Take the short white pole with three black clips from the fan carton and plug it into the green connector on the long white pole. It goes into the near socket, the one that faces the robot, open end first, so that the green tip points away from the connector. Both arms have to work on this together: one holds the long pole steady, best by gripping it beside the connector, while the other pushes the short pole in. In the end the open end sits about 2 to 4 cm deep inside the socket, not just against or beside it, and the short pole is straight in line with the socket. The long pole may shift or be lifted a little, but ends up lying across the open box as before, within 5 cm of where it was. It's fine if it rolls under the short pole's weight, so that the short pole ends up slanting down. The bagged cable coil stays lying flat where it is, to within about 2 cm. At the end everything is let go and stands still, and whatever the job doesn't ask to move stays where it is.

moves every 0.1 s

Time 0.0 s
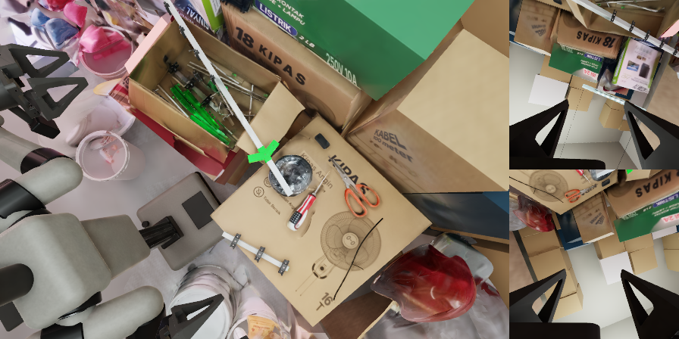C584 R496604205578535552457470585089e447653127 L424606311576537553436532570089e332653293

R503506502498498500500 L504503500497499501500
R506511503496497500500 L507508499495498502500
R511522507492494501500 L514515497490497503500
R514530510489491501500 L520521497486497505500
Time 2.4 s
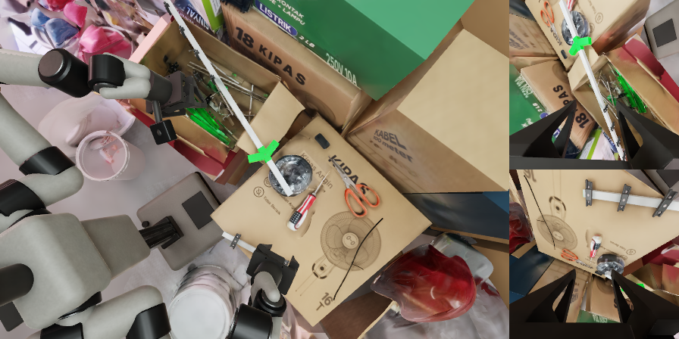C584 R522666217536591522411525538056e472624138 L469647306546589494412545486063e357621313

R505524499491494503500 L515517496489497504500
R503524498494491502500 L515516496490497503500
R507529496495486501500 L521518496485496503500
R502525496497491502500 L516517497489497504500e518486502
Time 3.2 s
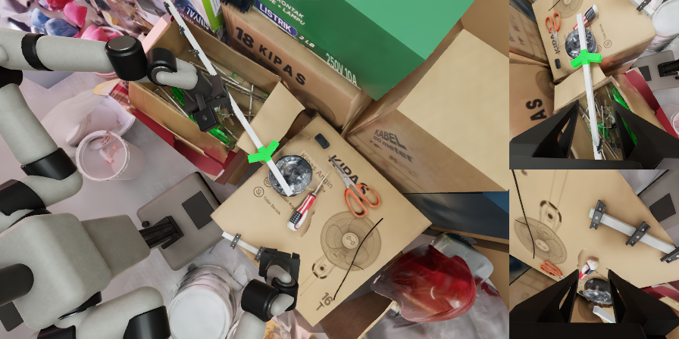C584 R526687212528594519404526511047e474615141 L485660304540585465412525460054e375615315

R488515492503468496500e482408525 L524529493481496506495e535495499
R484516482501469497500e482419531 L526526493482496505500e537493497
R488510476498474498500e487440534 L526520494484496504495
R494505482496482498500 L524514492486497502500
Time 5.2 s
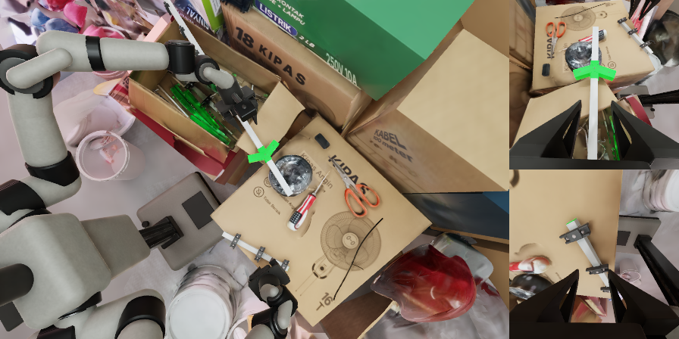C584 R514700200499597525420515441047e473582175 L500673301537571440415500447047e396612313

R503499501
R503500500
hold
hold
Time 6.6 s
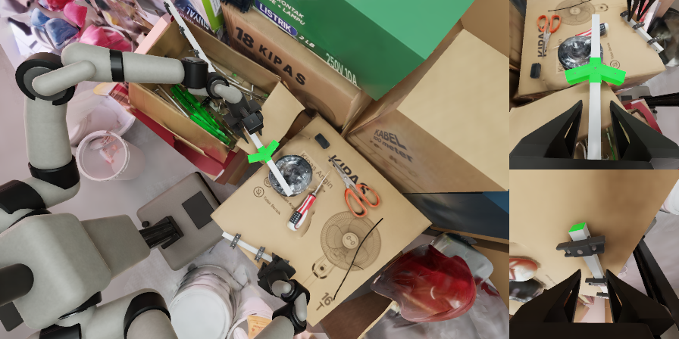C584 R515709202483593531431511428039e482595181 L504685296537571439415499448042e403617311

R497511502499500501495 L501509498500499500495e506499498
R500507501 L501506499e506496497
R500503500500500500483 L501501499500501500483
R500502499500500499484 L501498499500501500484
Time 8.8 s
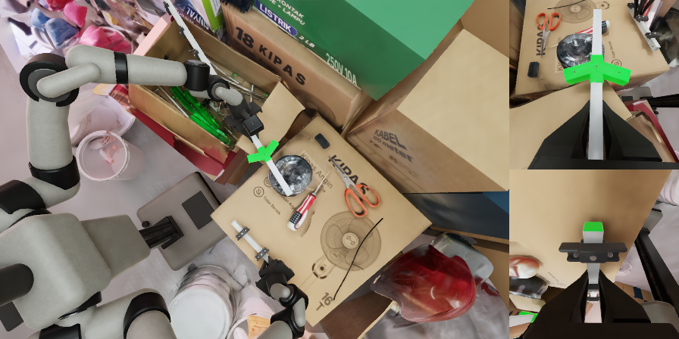C584 R515707202484592536427514433015e481594179 L505687296537570439415499447017e404617311

R500490503504503500490
R500490503505504500490
R502489504506504500490
R502489504506504500490
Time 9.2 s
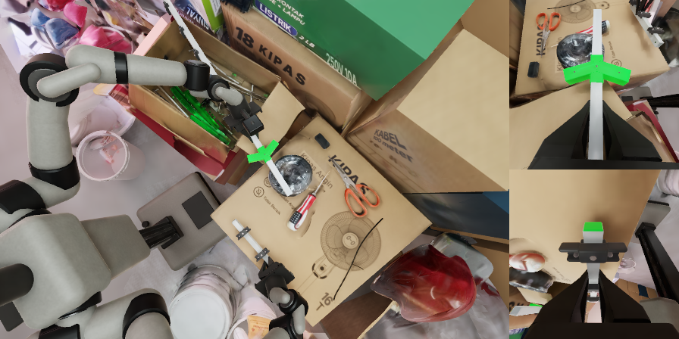C584 R514704202485590541424517437015e480592177 L505687296537570439415499448017e404617311

R502489503505504500490e497495500
R501489503505504500490e497495501
R501493503504502500490
R501495503
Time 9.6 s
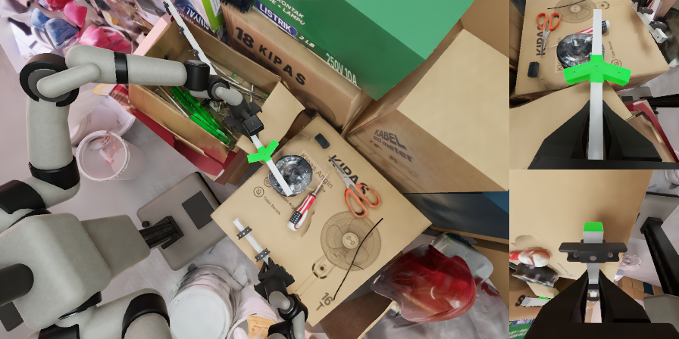C584 R514702203486588546422519441015e480591177 L505687296537570439415499448017e404617311

R502497502
R502497502
R502497502
R502497502
R501498501
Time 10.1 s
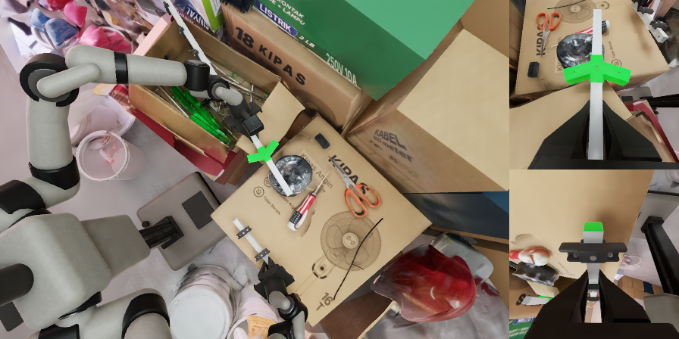C584 R514702203486587547422519441015e480591177 L505687296537570439415499448017e404617311

R501498501
hold
hold
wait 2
R497498507500503500490
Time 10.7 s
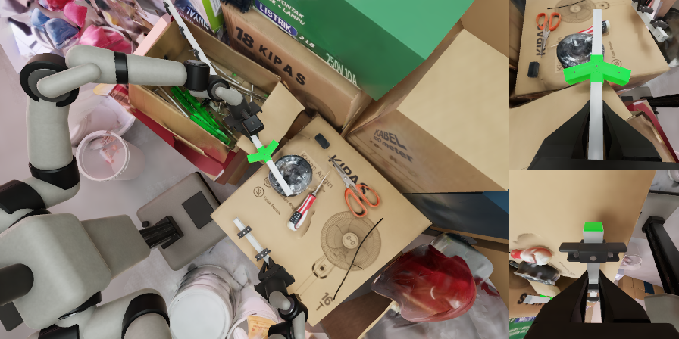C584 R514701204487587548421520442015e479590177 L505687296537570439415499448017e404617311

R495496515501505500490
R490494524501508501490
R489492530501510501490
R488491530501509501490e491487492
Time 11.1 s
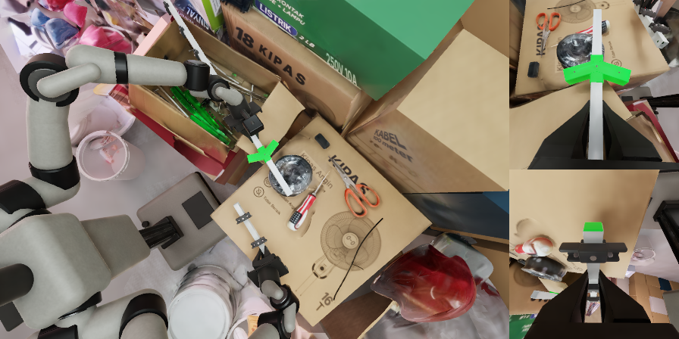C584 R511698214492586551414520453015e477586179 L505687296537570439415499448017e404617311

R489492527500509502490e492490483
R486491531502510504490
R484491532501510504490
R484492530499510504490e495496488
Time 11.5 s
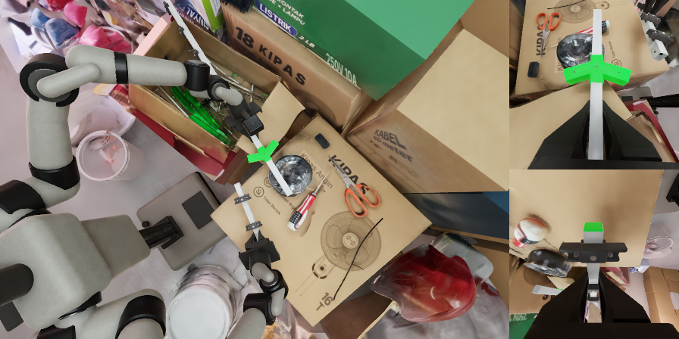C584 R506695225495584554408517466015e474583177 L505687296537570439415499448017e404617311

R483493529498509505490e497500482
R482492530500509507490
R479493527497508508490
R477494525494508508490e501503494
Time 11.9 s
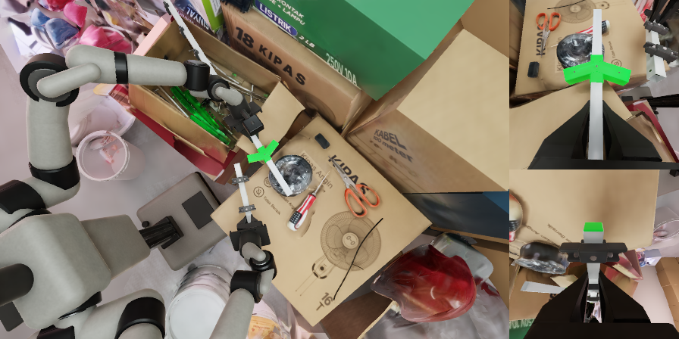C584 R499691239496586552402507480015e473582174 L505687296537570439415499448017e404617311

R478495520493506507490e503507489
R476494519495507507490
R472495518494509507490
R471497516493508505490e505510493
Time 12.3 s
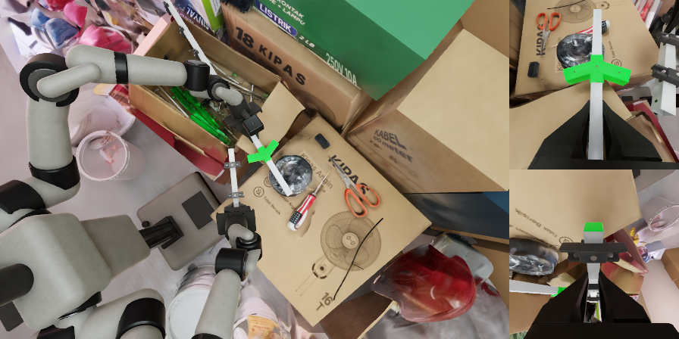C584 R489688248494589545400498492015e473583172 L505687296537570439415499448017e404617311

R471498513494510503490e517538466
R468497514496514503490
R474499509497511504490
R474500507496511501490
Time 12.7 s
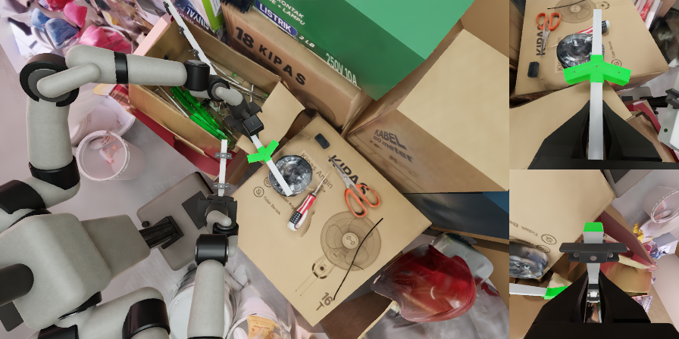C584 R478686254499591541401495509015e477593165 L505687296537570439415499448017e404617311

R471499509496516499490e508522496
R479500506498510501490e507522495
R481503502497510501490
R477499507497516499490
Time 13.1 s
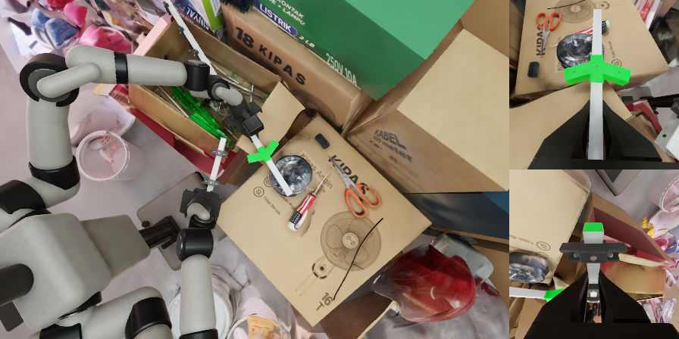C584 R469684257508592537404497529015e479599165 L505687296537570439415499448017e404617311

R473498510497517498490
R474504506496517500490
R476504505497518499490e506514514
R478503506498518499490e506513515
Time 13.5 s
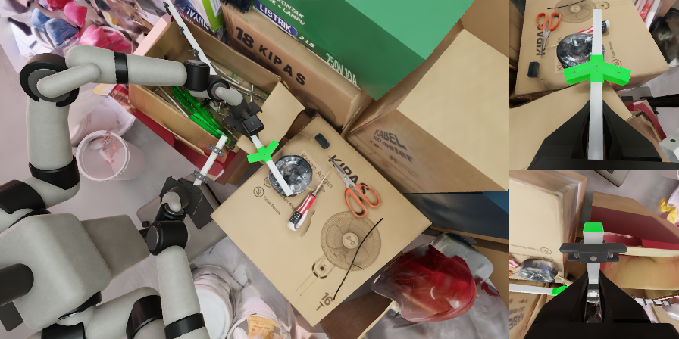C584 R460683261521593531416501554015e480601170 L505687296537570439415499448017e404617311

R481505505498517500490
R483504505498517500490
R485503506498517500490
R486504506498517500490e504508525
